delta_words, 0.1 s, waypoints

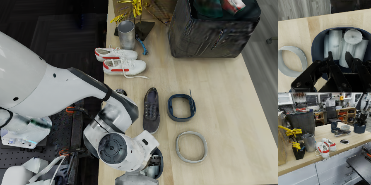R 25 759 73, 27 96 -1, -96 27 6, 35. Camera 845, -1 89 46, 100 1 0

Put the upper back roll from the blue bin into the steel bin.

R right 11 down 16 near 4 ccw 2 close 1
